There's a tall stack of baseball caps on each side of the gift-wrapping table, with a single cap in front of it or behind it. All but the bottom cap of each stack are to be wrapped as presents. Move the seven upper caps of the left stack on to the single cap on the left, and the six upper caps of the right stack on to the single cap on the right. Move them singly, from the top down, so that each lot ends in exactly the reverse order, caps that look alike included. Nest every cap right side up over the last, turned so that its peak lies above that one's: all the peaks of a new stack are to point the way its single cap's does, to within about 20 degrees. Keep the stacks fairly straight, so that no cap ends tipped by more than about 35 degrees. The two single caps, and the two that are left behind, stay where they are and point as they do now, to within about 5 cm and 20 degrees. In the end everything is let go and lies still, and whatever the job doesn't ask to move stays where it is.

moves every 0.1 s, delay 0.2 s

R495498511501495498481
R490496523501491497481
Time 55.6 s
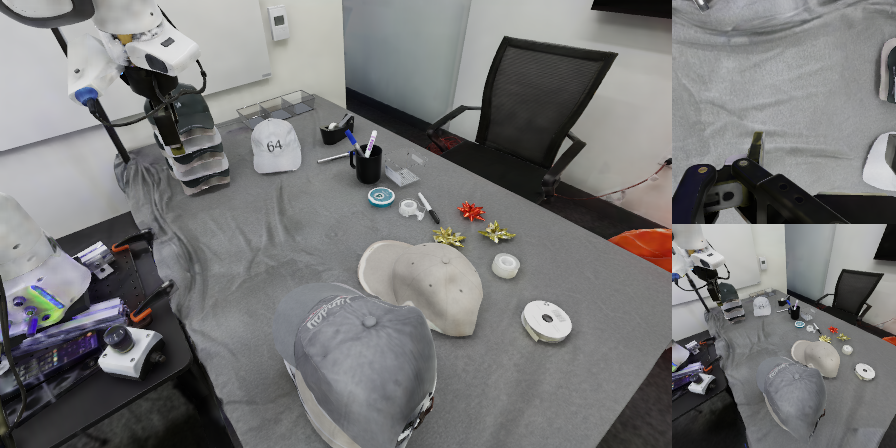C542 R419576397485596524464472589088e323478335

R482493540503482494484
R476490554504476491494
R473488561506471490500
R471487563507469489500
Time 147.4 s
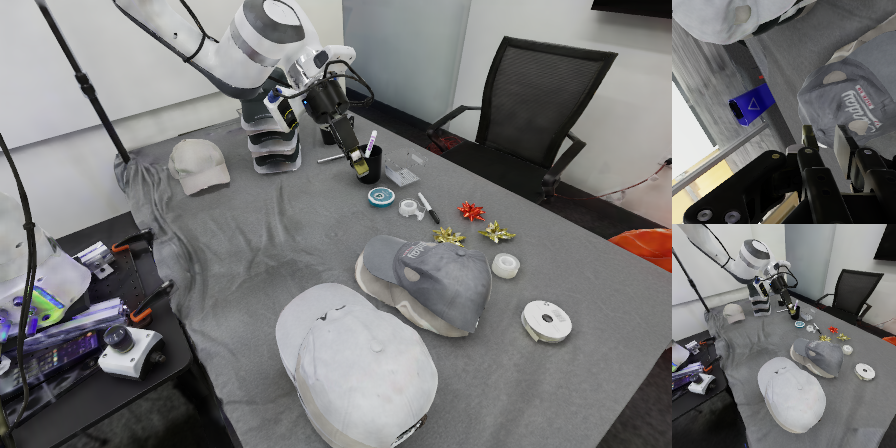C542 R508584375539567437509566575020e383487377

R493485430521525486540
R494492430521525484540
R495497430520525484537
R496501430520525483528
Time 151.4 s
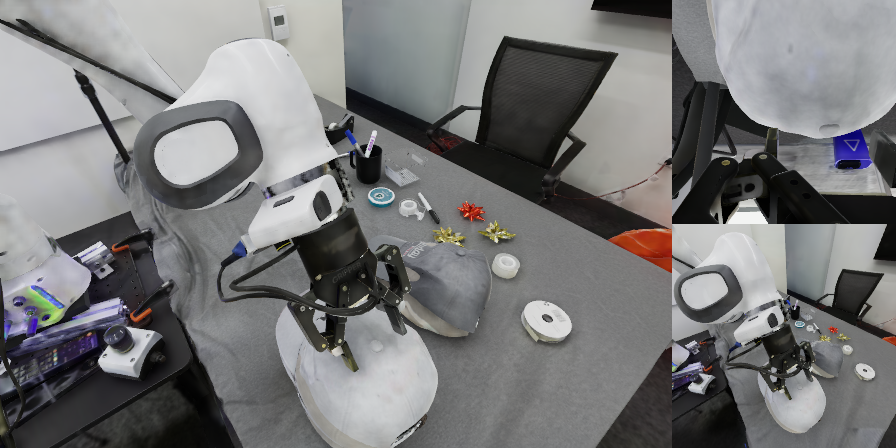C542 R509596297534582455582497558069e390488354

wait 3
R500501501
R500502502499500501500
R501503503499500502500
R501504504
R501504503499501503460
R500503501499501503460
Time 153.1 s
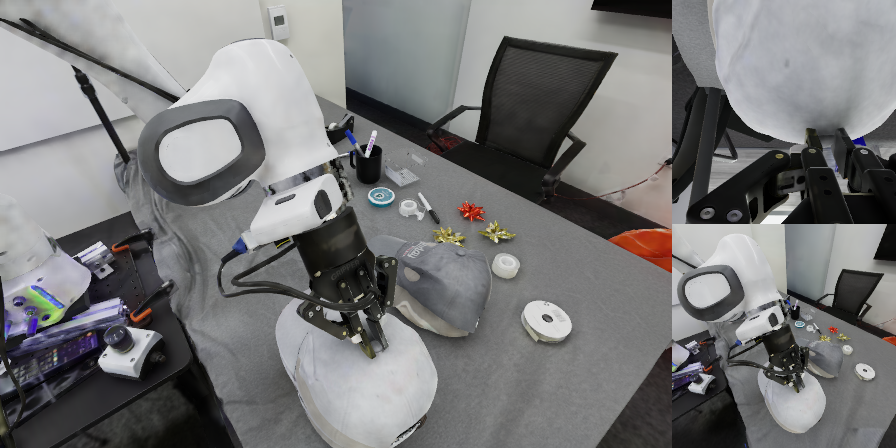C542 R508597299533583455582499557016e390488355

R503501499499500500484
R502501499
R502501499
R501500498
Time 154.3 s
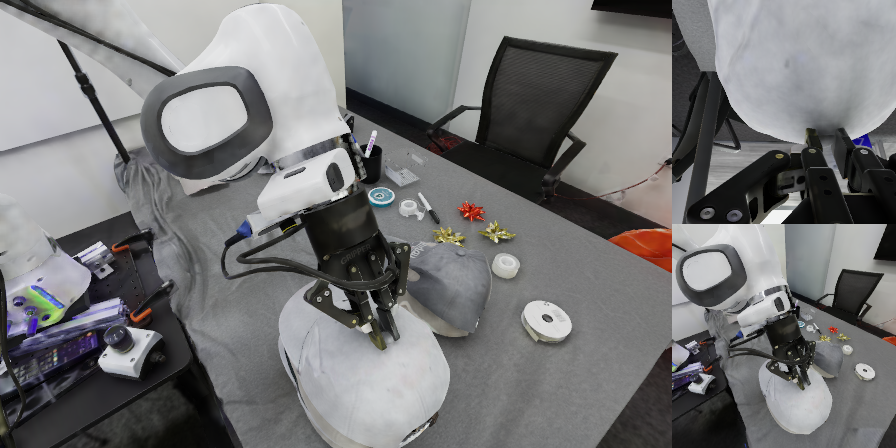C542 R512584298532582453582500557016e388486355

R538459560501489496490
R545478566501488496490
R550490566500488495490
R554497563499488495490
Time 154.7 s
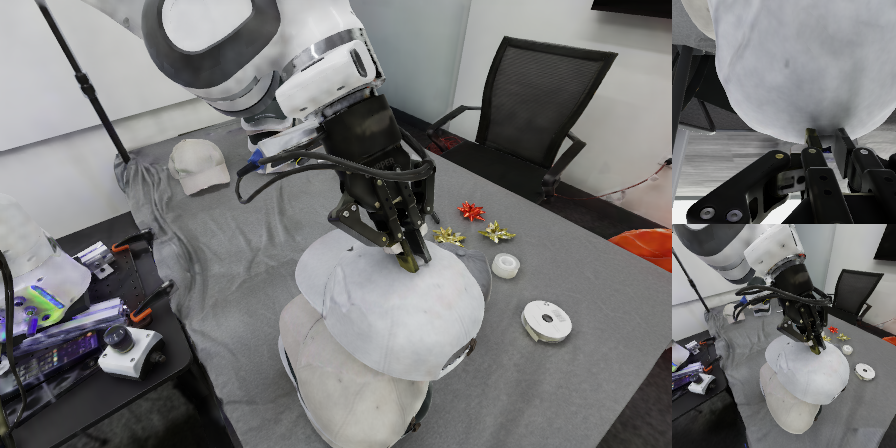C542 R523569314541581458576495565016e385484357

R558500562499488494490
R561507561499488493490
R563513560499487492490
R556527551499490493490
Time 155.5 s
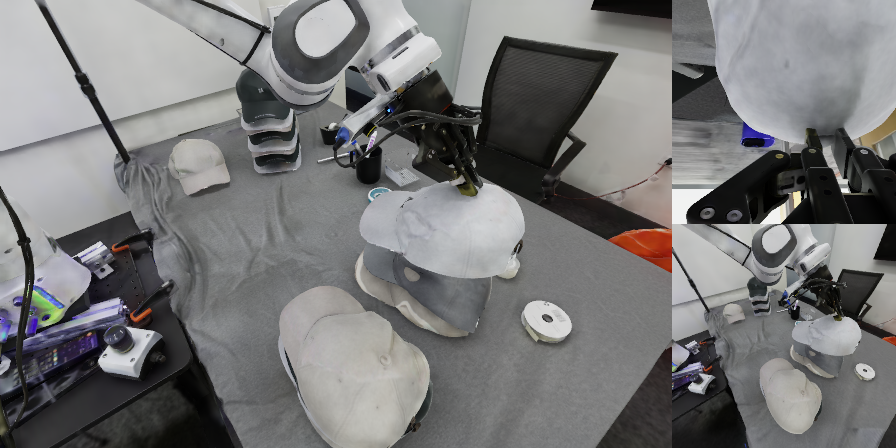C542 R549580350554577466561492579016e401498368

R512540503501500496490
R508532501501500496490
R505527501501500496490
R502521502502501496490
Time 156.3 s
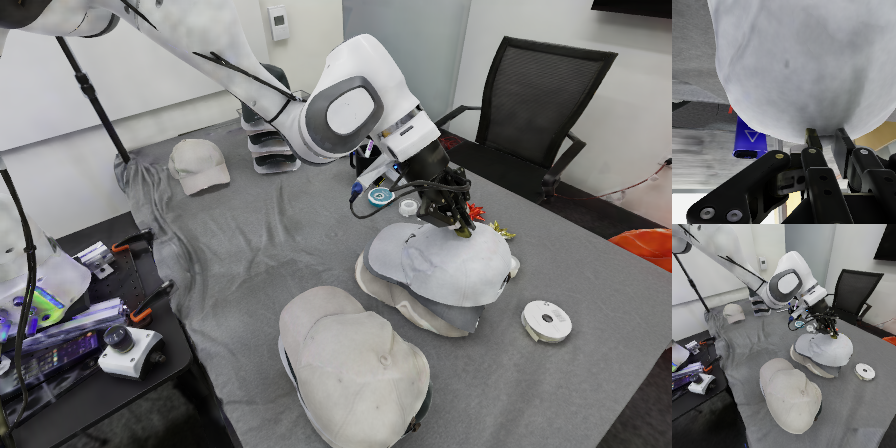C542 R552604354555577467560491579016e410511373

R495510503501500497490
R495506502502500497490
R496503501502500497490
R496501501502500497490
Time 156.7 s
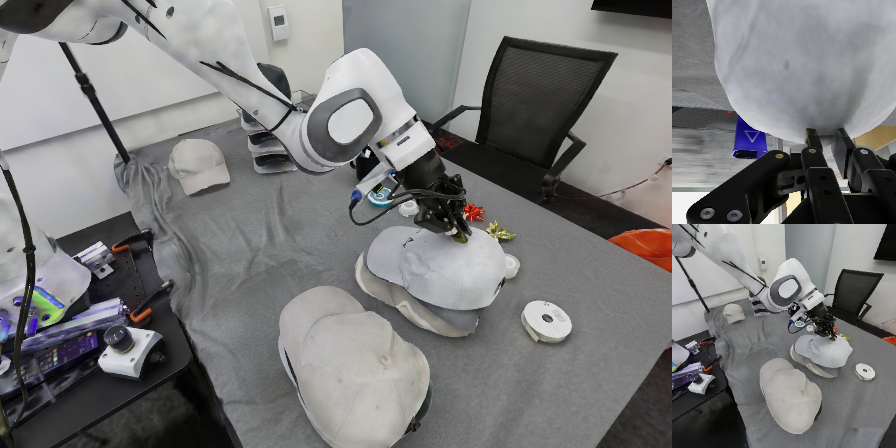C542 R552607354556576466560492579016e411512375

R496500501502500498490
R496500501502500498490
R496501501502500498490
R496500501502500498490
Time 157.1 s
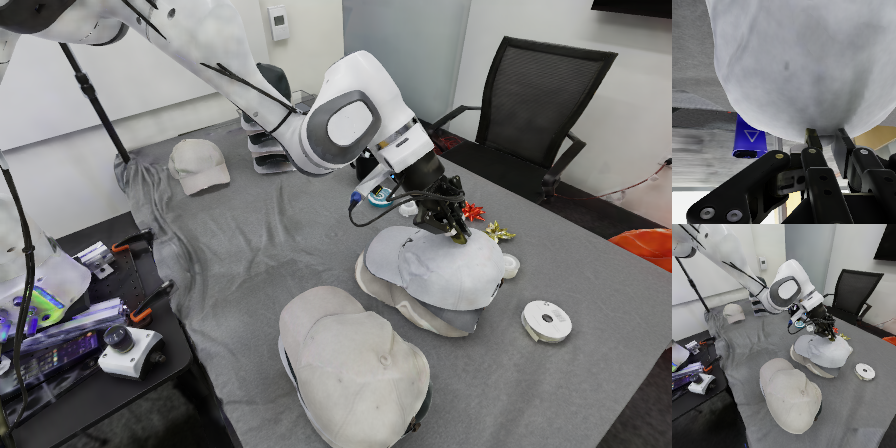C542 R552607354556576466560491579016e411513375

R496500502
R496500503
R497500503
R497501503
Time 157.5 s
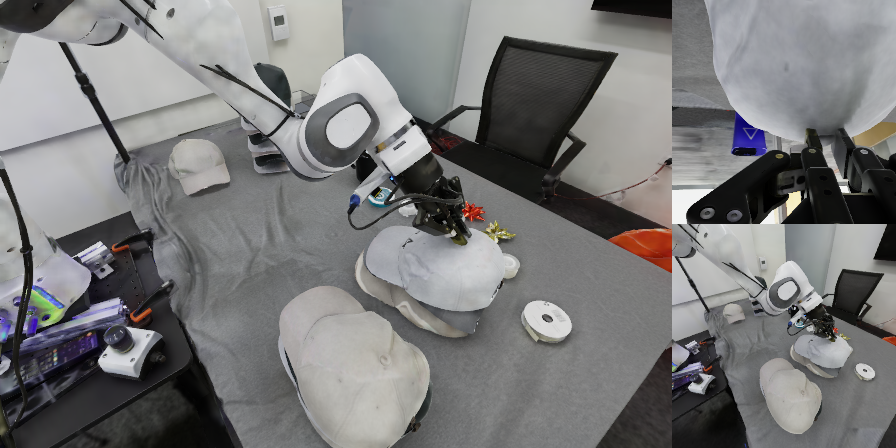C542 R552607354558575467560489579016e411512375

R497501503
R498501503
R498501502
R499501501
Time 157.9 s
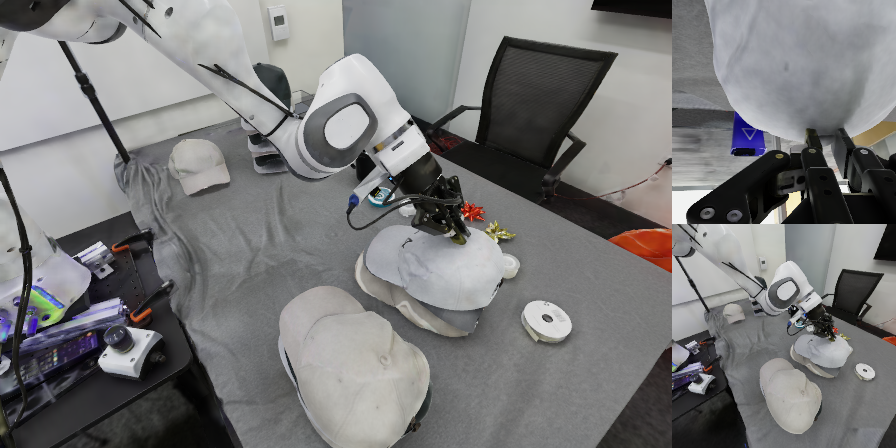C542 R551607354558575467560489579016e411512375

hold
hold
hold
R500501499500500501540
R500500499500500501540
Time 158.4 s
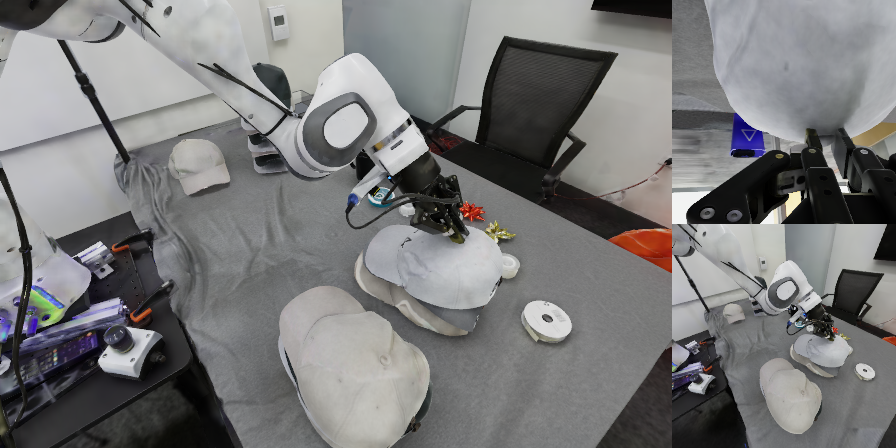C542 R551607355558575467560488579016e410512375

R500499499500500501540
R501496496499500500540
R495481496499501500540
R489468498499501500531
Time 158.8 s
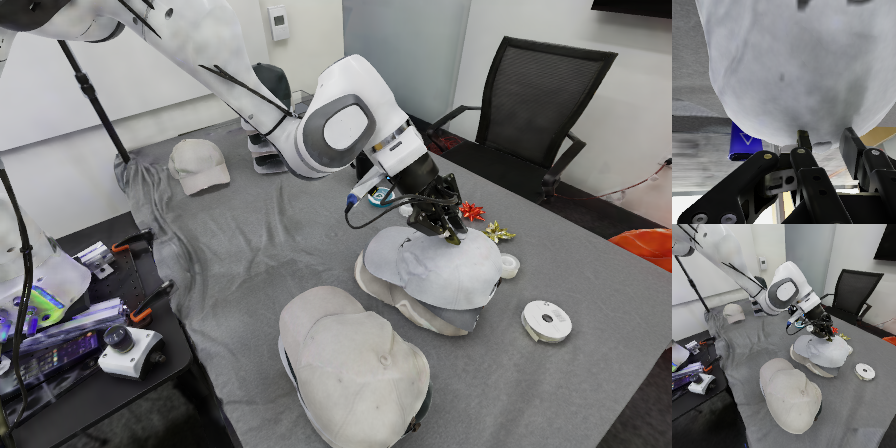C542 R550609357557576469559488580038e410511375

R473456488498503501522
R458448476498506503514
R445453457497508505500
R438460442498510506500
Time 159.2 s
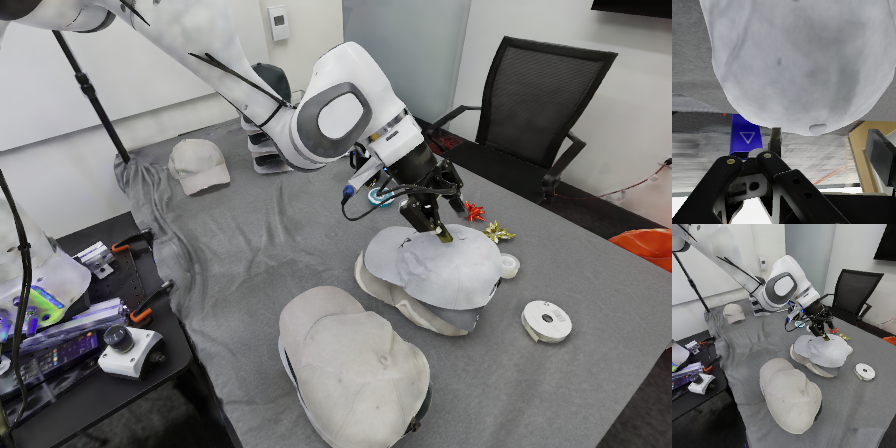C542 R547601356557576468561487578069e406505374

R436472432498510507500
R437480428498510507500
R440486426498510507500
R443490427498509507500
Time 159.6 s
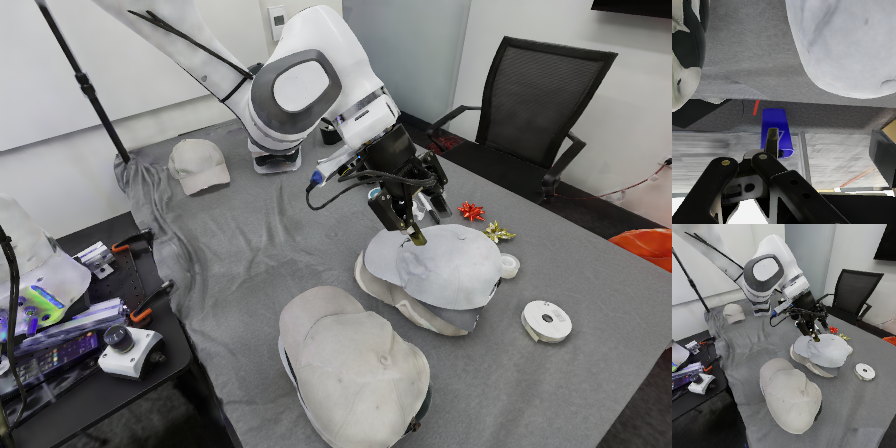C542 R531592339549578462569492572069e396494370

R448495426498509507500
R452499425499509507500
R463508431499507505500
R474514438498505504500
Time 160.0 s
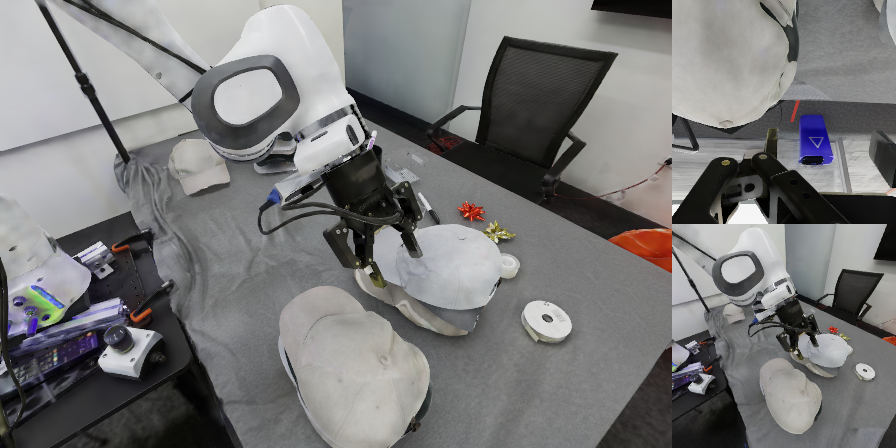C542 R516593318539581457577497564069e390488364

R488519453498502502500
R501520466
R510519475
R515517480
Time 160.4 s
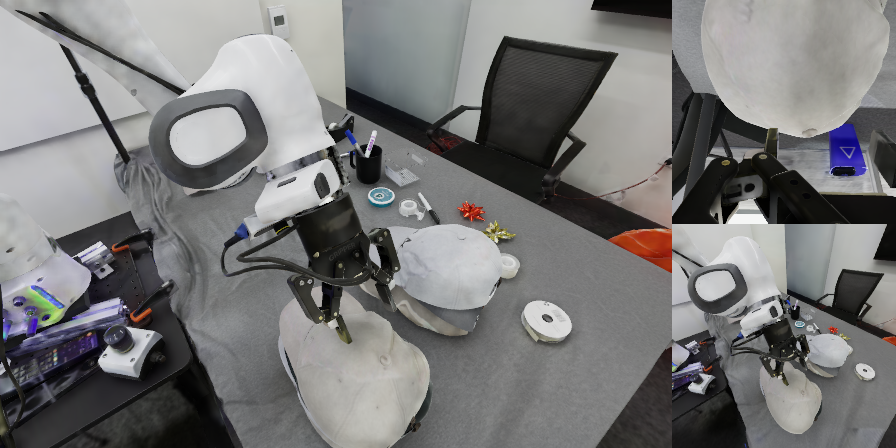C542 R507599305533583455580501559069e391488361

R516509483
R516501485498499498500
R516494485498499498500
R516491486498499498500
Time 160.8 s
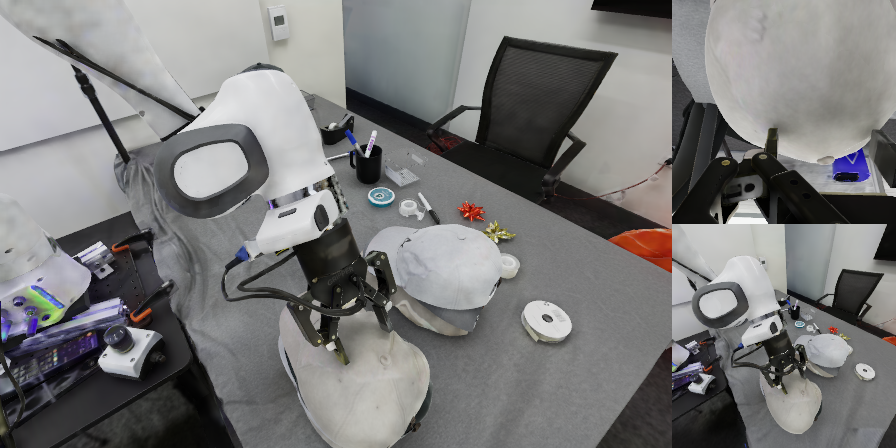C542 R507606303532583455580501559069e394490361

R515491486498499498500
R514491486498499498500
R512493487498499498500
R509496491
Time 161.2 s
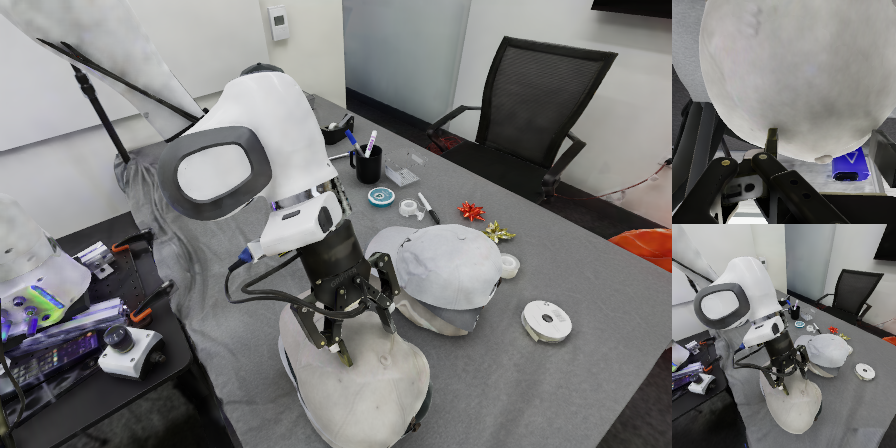C542 R508605302533583455580500560069e395491361

R505499495
R502500498
hold
hold
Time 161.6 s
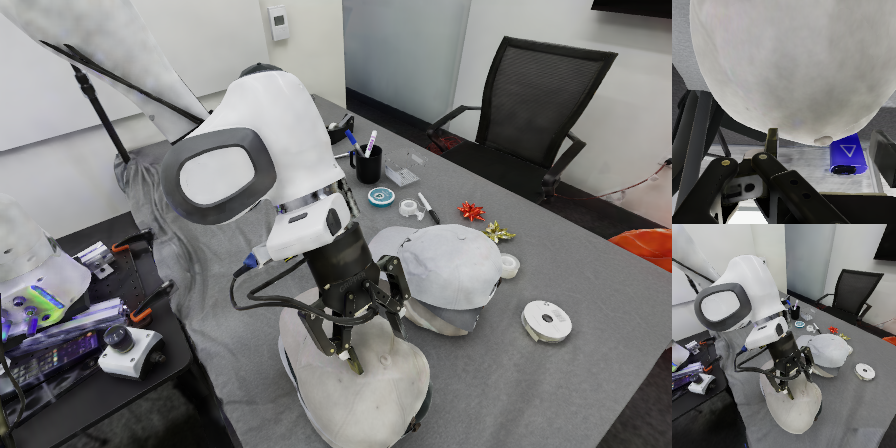C542 R511604299534582454580500560069e396492360

R498499501
R498499501
R498499502
R498500502
R498500502
R498500502
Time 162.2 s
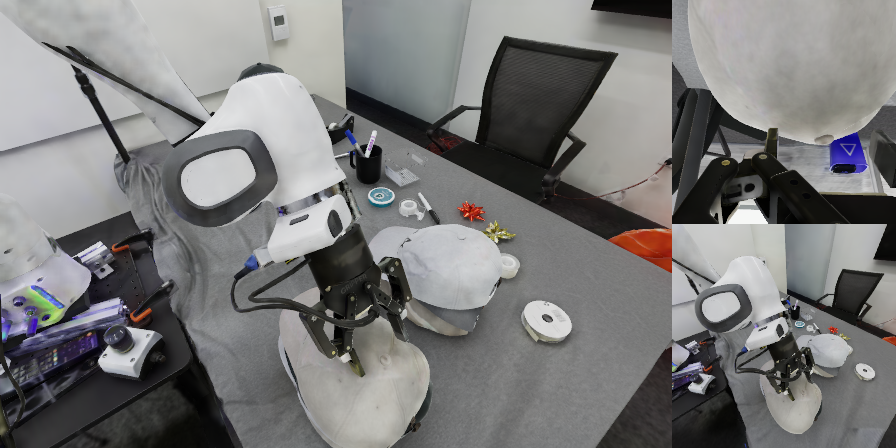C542 R511604299535582454580500560069e397493361

R497500501
R497501501
R497501501
R498500501
hold
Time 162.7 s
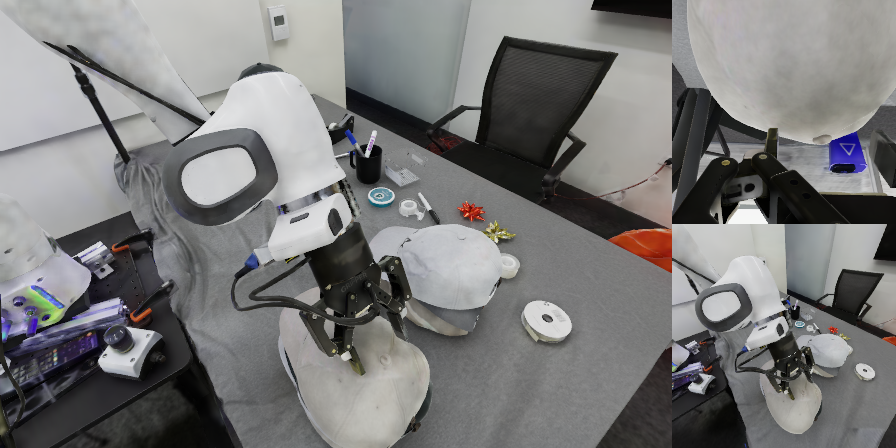C542 R511604299534582454580500560069e396493361

hold
hold
R499499501500500500460
R499499501500500500460
R499499500500500500460
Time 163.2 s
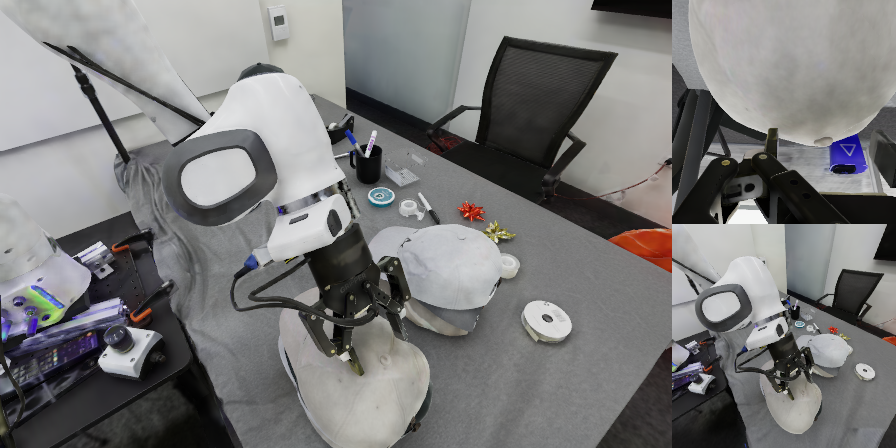C542 R511604299534582454580500560067e396492361

R499499500500500500460
R499499500500500500460
R499500500500500500463
R499500500500500500472
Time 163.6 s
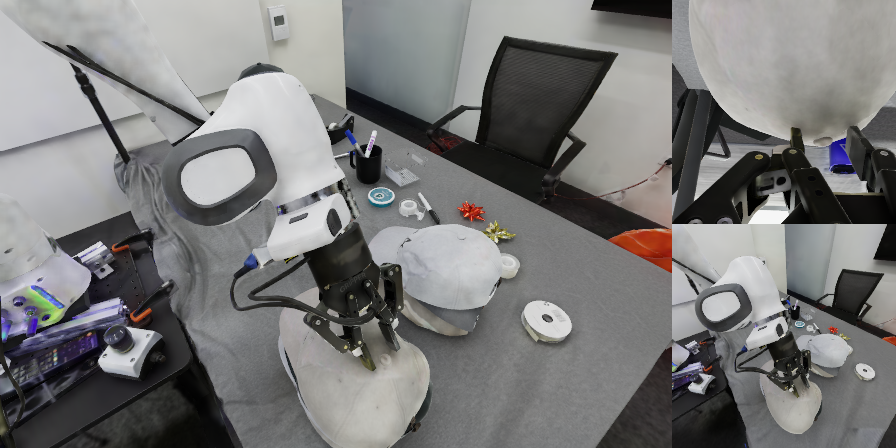C542 R511604300534582454580500560028e396492361

R500500500500500500482
R500500500500500500484
R500500500500500500484
R500500500500500500484
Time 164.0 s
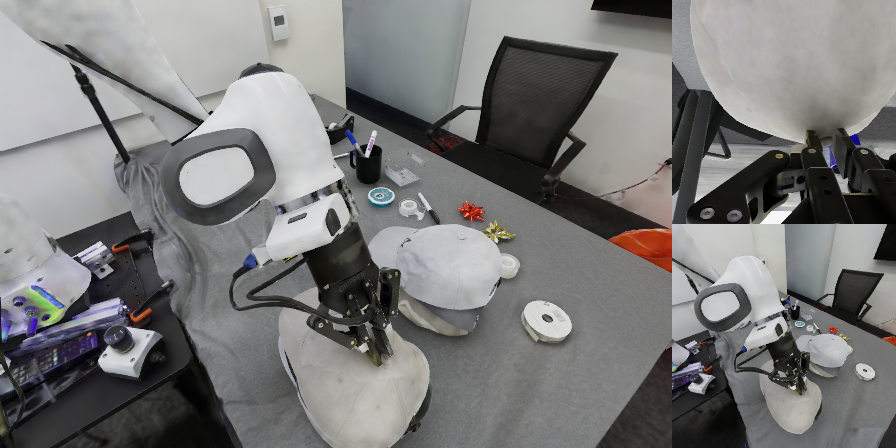C542 R511604300535582454580500560016e395491361

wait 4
R500487500
R500474500
R501452501
R500433501
R510424513500497501490
R520422525500495501490
R535439543500493500490
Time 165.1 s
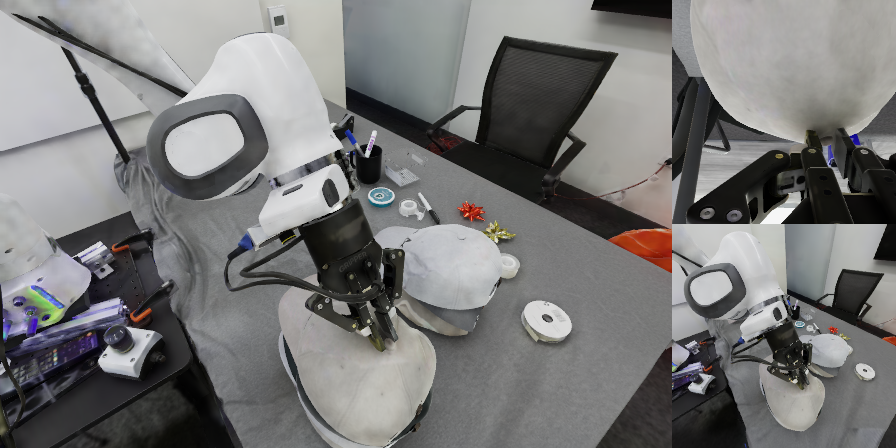C542 R512589300536581455580498560016e390487359

R547458556500491500490
R556480564500490500490
R562494566499490501490
R567503564499490501490
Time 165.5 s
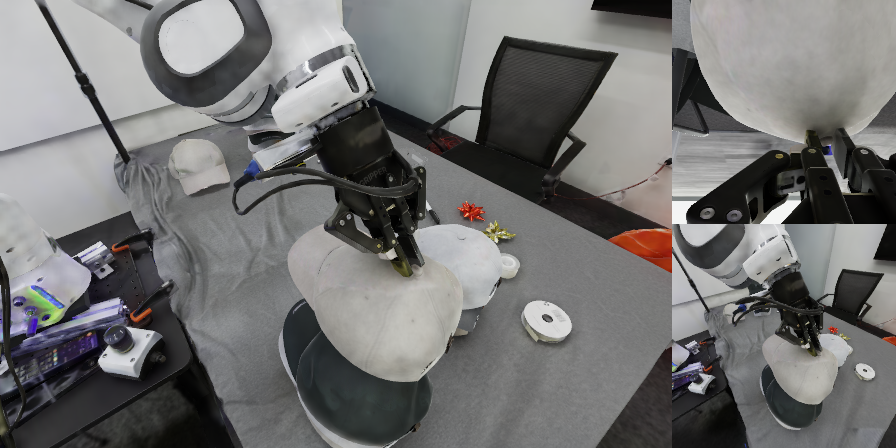C542 R522571316543581460574495567016e385485360

R570507562498490500490
R570512560498491500490
R569516557498491500490
R562525549498493500490
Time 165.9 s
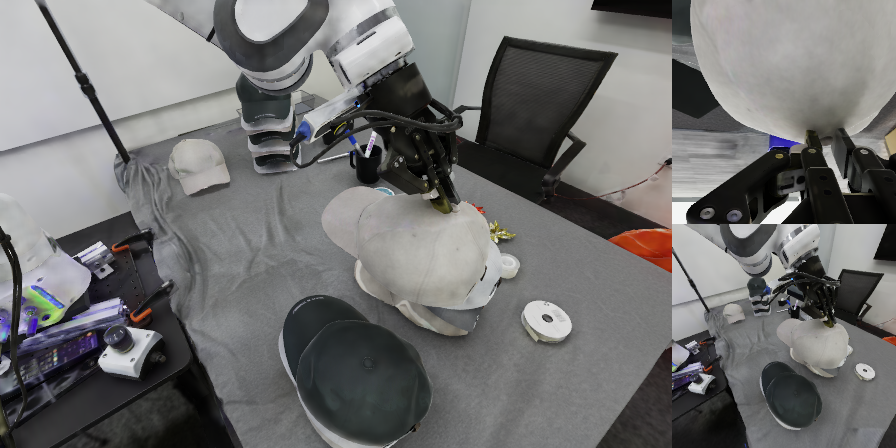C542 R538570337548580465566493575016e392490365

R555533542498494500490
R540544526498497501490
R528550513
R519550505
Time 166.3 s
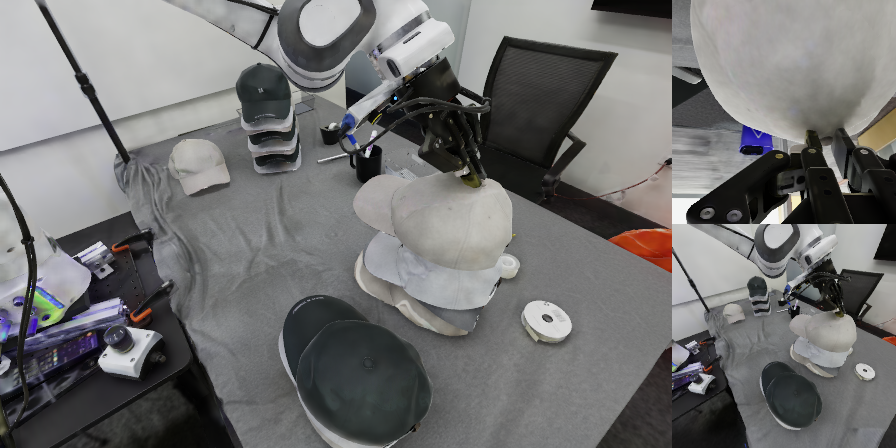C542 R550576352551580468561493579016e402499371

R514546502
R511539502
R508534503
R506530504
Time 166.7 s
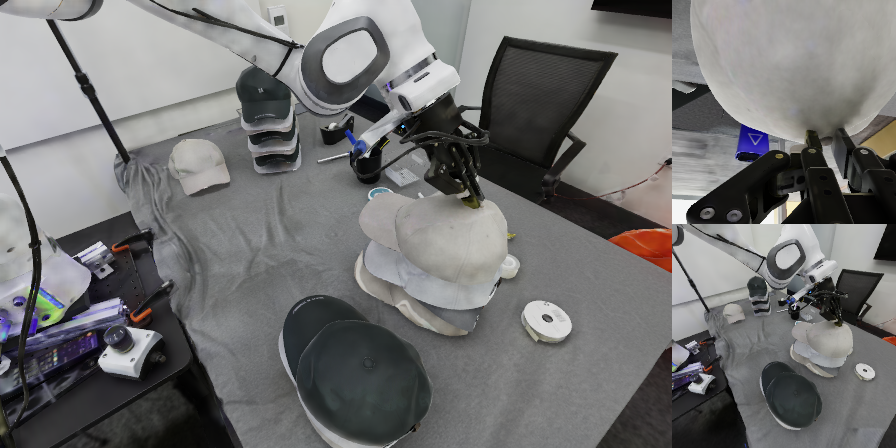C542 R552589354550580467560496580016e407506373

R504528504
R502526504
R501524504
R501519503
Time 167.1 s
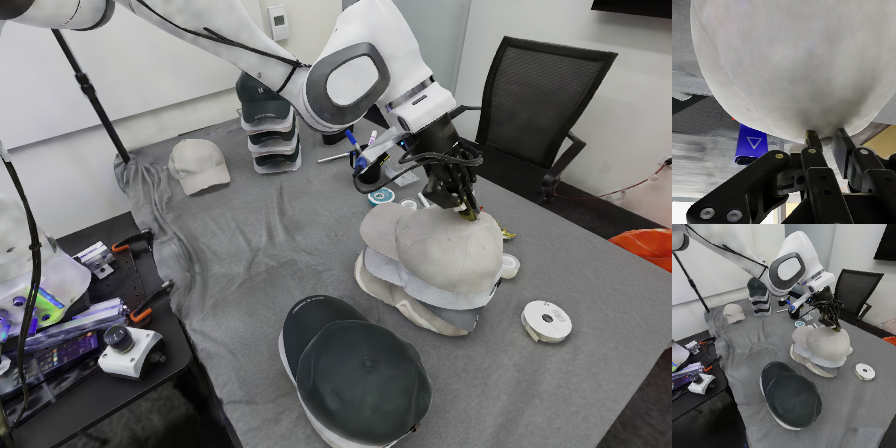C542 R552595354550580467560495580016e408508374

R502514502
R502511501
R502510501
R502510501
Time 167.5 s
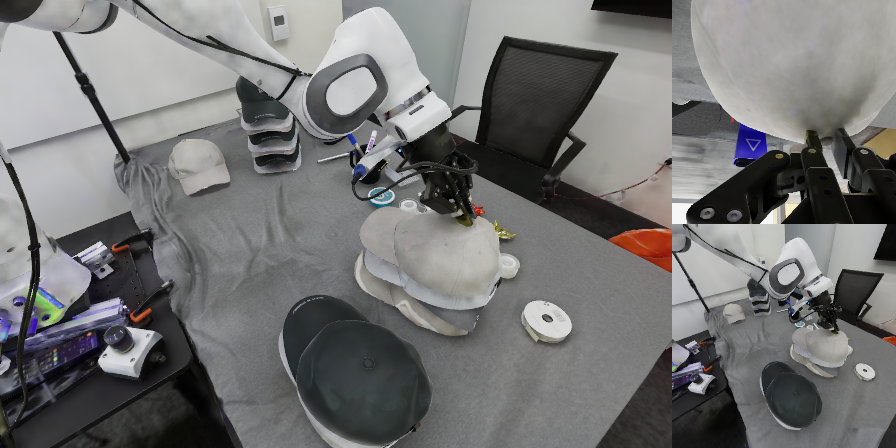C542 R552597355550580468560495580016e409509374

R502510501
R502508501
R502504500
hold
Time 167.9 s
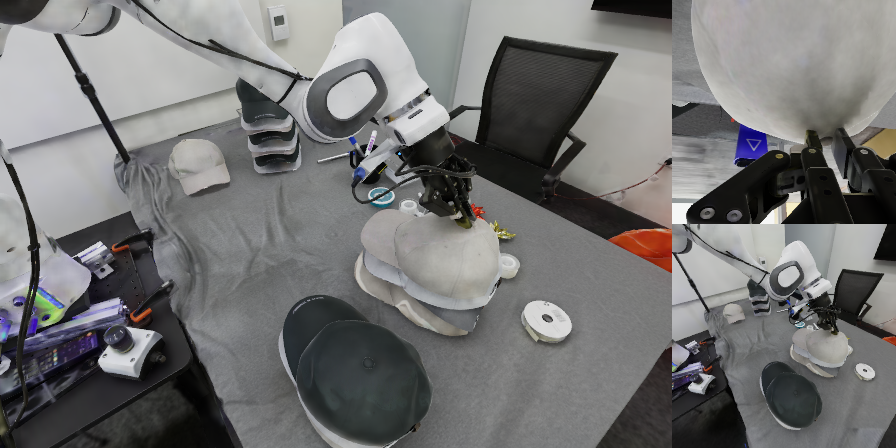C542 R552600355551580467560494579016e409510375

R502499500
R502498500
R502498500
R502498500
R501498500
hold
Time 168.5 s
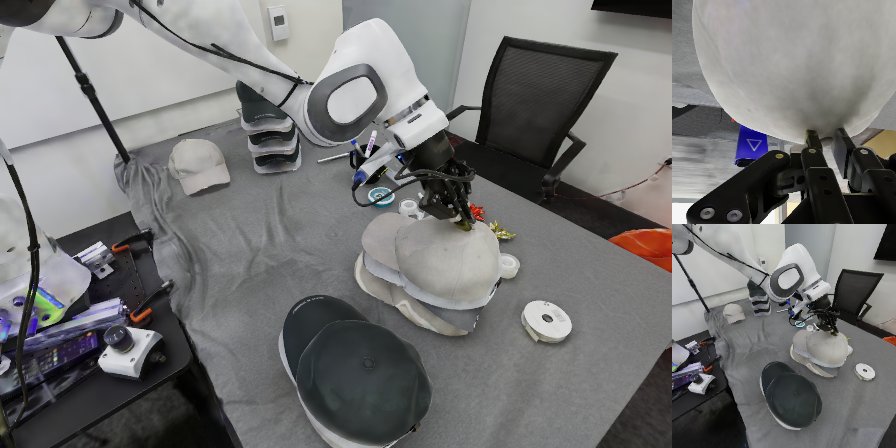C542 R552600355551580467561494579016e410511375

hold
hold
hold
R500500499500500501540
R500500499500500501540
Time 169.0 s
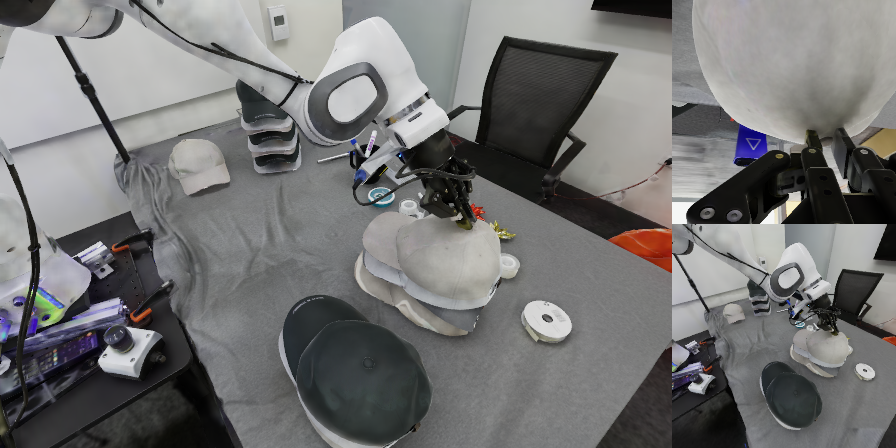C542 R553600355551580467560494579016e410511375

R500499499500500501540
R499499499500500501540
R493487502500500501534
R486474505500500501525
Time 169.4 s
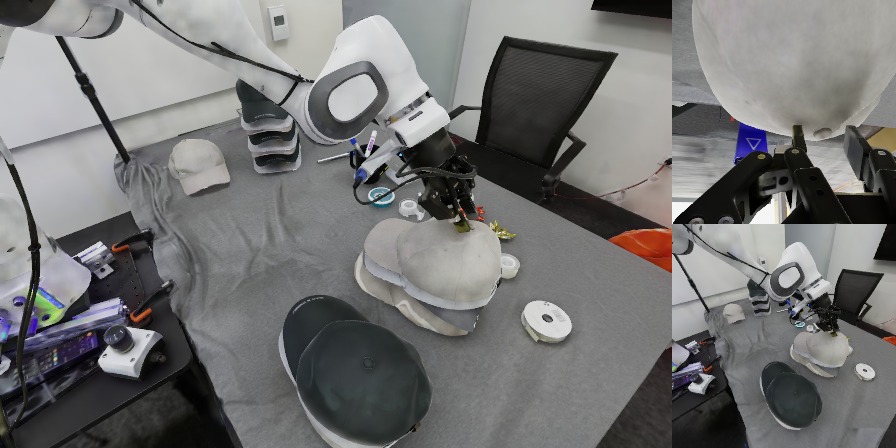C542 R553599355551580467561494579044e409510375

R467466492500502502516
R448462480500505504507
R431473462500507506500
R420486450501509507500
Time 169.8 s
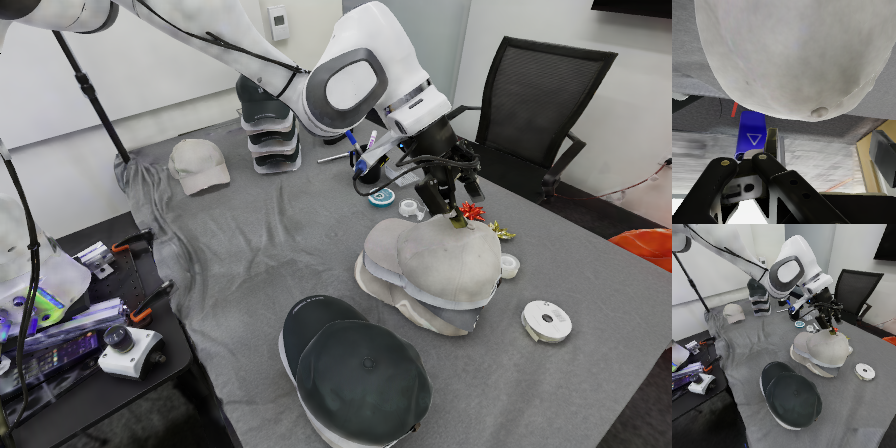C542 R551592353551579466562494578070e406506375

R417500443501510507500
R417509441502510506500
R421515443502509506500
R426518446502509505500
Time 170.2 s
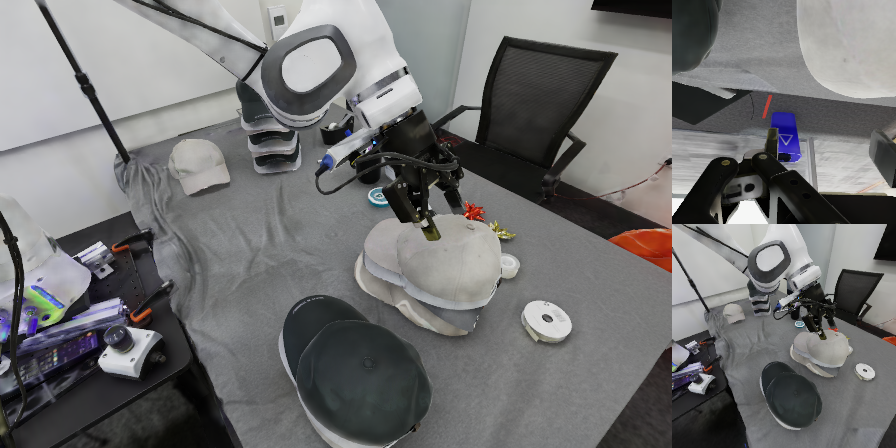C542 R534588334542581459571499571070e398496372

R432522448503508504500
R438527448503508503500
R450532455503506502500
R461536461502504501500
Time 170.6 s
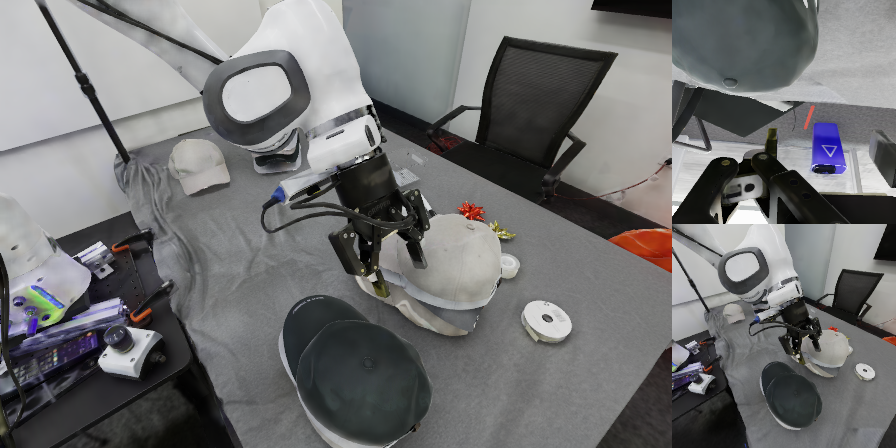C542 R515594314532583455579504562070e393491367

R476536473
R488535482
R497531491
R502528497501497498500
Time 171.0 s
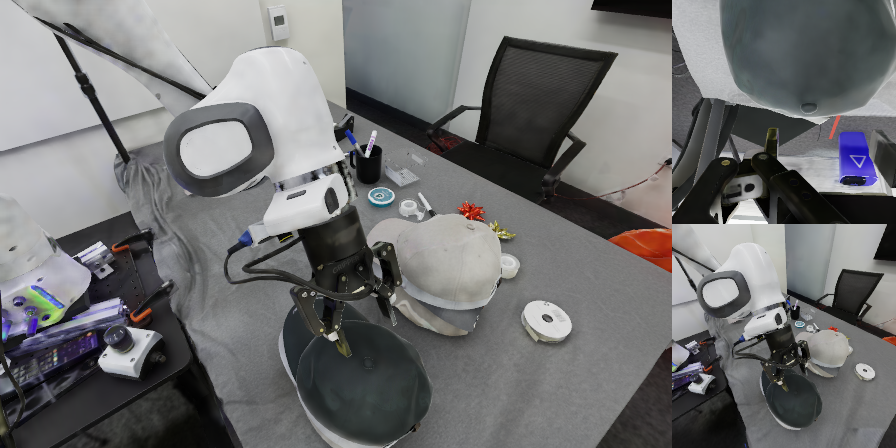C542 R506603302528584454582505557070e394491365

R503520501502498498500
R503512503502498498500
R503505504502498498500
R503501505502498498500
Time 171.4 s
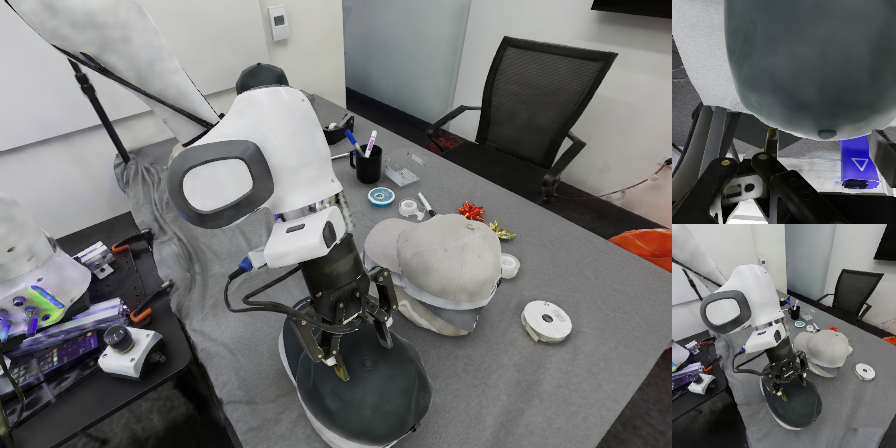C542 R506610300528584453581505558070e398494365

R503501505502498498500
R502501505502498498500
R501501504
R499501502
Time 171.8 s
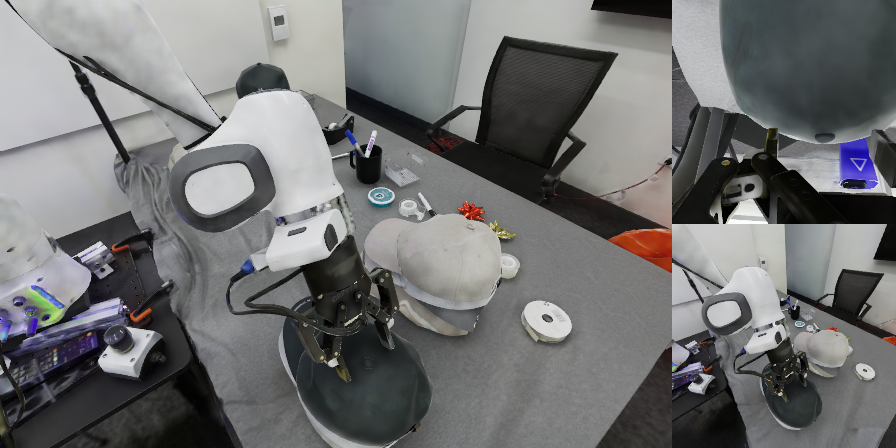C542 R507610300529584454581504559070e398495364

R498501502
R497500501
R497500502
R497500501
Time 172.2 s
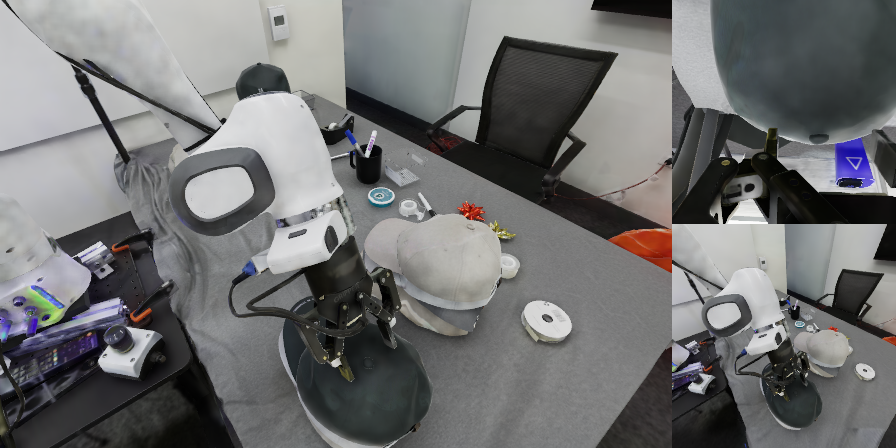C542 R508610300531584455581502559070e398495364

R497499501
R497499501
R498498501
R499498501
hold
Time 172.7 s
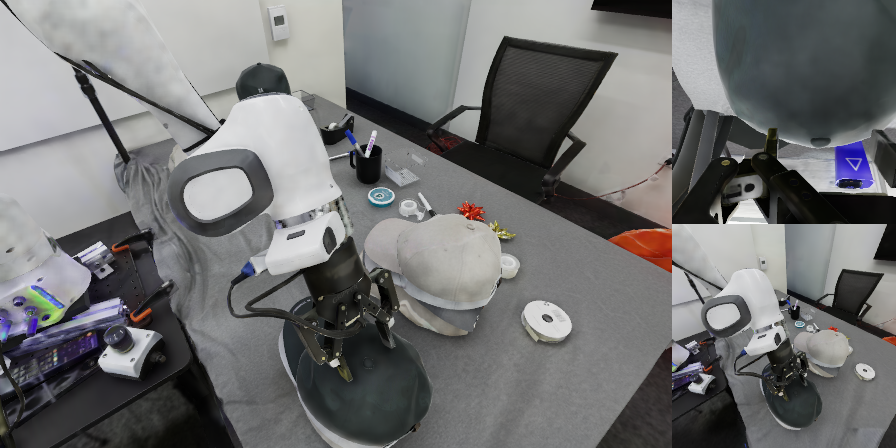C542 R507611301530584455580502559070e398494364

hold
hold
hold
hold
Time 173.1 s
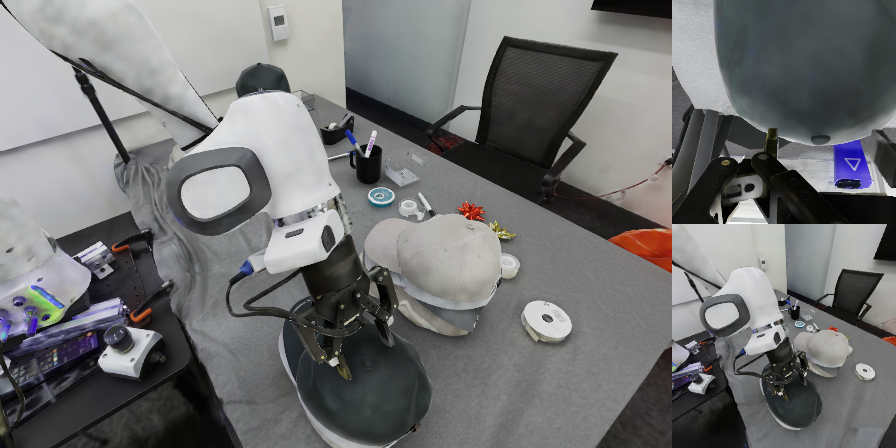C542 R507610301531584456580502560070e398494364

R500500500500501500460
R500500500500501500460
R500500500500501500460
R500500500500501500460
R500500500500501500460
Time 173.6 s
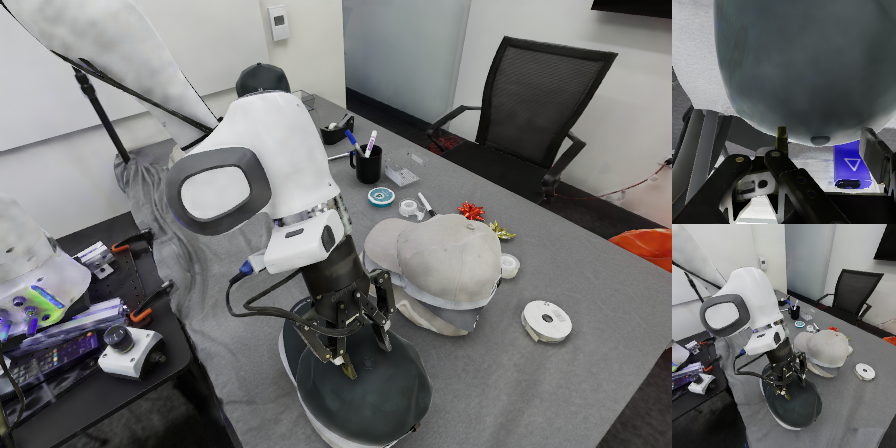C542 R507610301531584456580502560047e398494364

R500500500500501500463
R500500500500501500472
R500500500500501500482
R500500500500501500484
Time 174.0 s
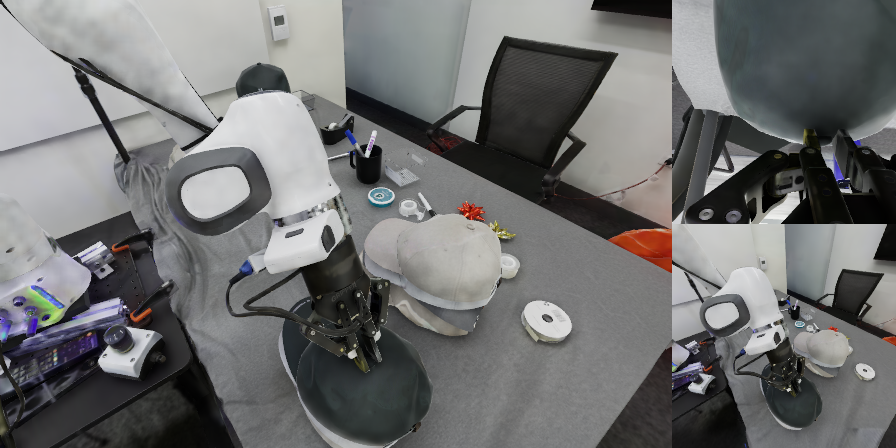C542 R507610301531584456580502560016e398494364

R500500500500501500484
R500500499500501500484
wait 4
R500488499
R500476499
R501453500
R501435501
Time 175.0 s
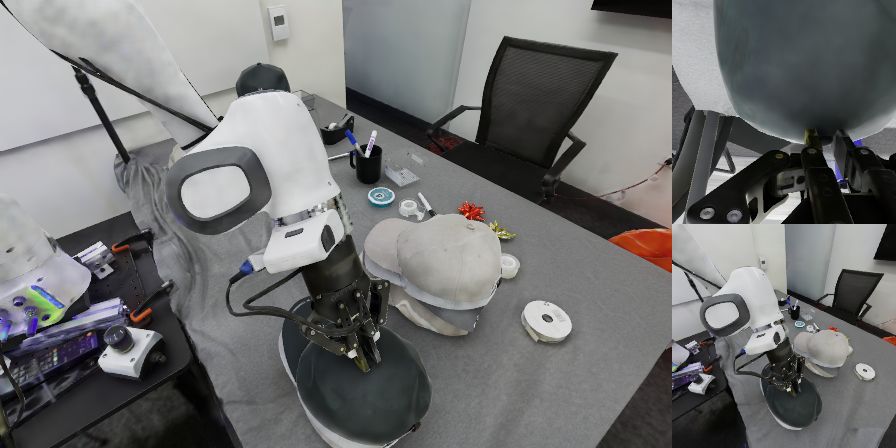C542 R507609301530584455581502559016e396493363

R505419506
R507412510499497501490
R517415522498493500490
R526422531497490499490
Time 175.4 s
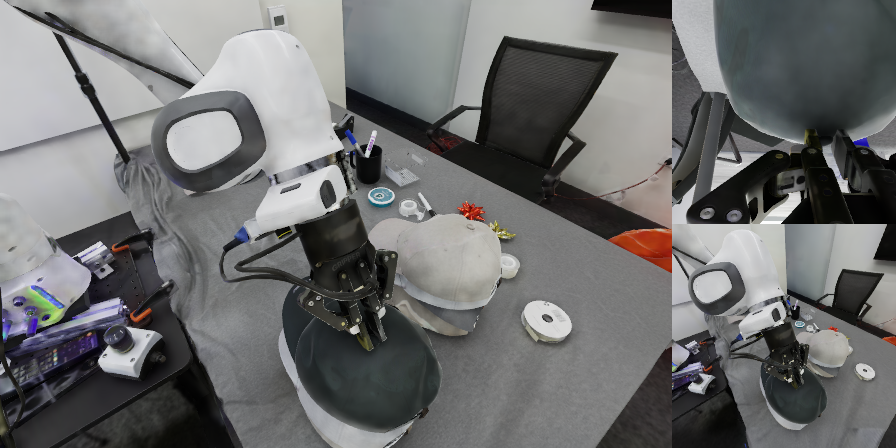C542 R508590302529584455583501556016e389487362

R539439542496488498490
R548454549495487497490
R556472555495487497490
R561484557495487497490
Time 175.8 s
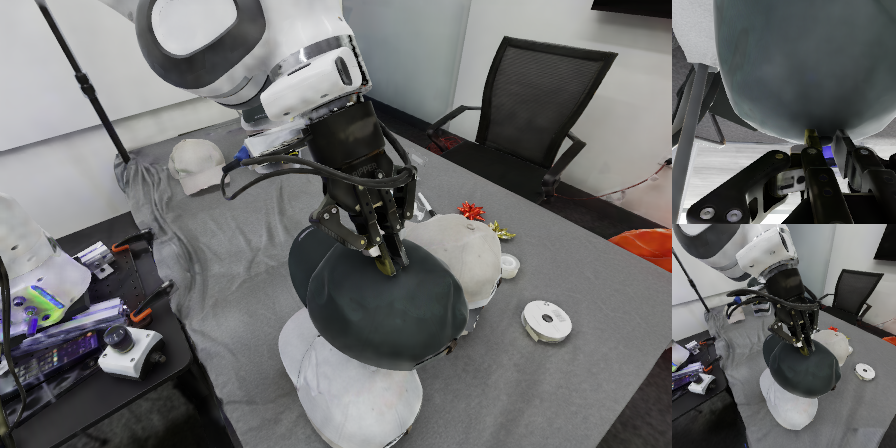C542 R517569314536583458578498563016e383483362

R566495558494487497490
R570502557494487497490
R569509555494488497490
R568513552494488497490
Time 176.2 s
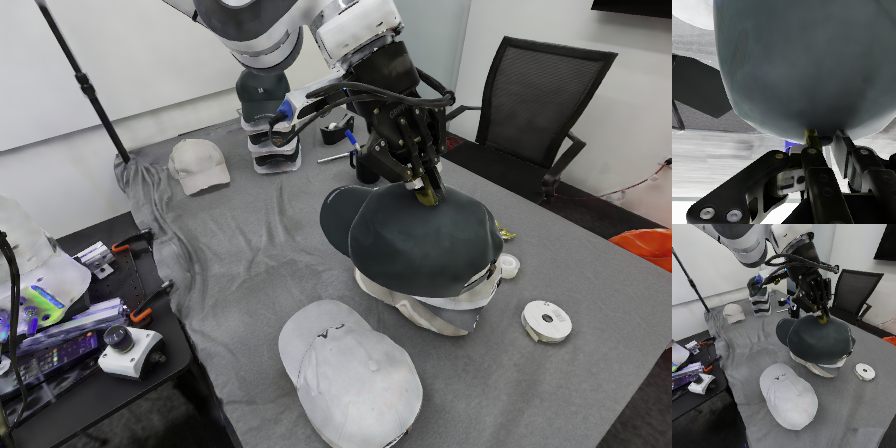C542 R532564334544581461570496571016e388487367

R560522542494490497490
R552529533495492498490
R538538518496495498490
R528542507497496498490
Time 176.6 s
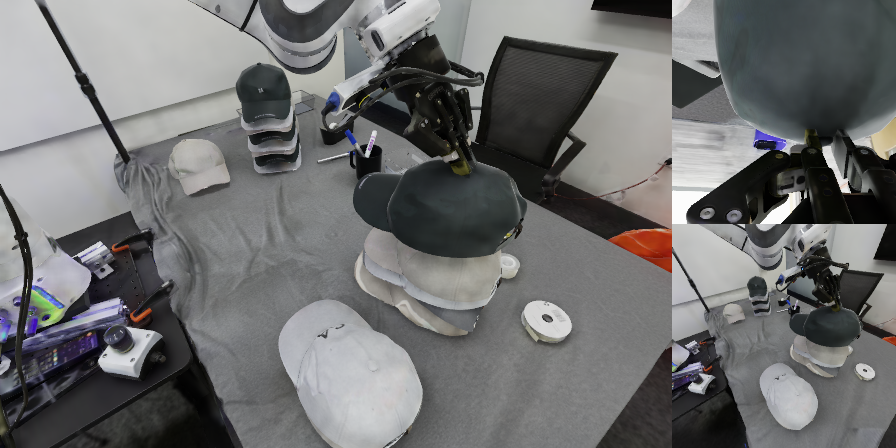C542 R545569351549579463564497577016e397495374

R520541500498497498490
R515538498499498497490
R512532500499498497490
R509529502500498497490
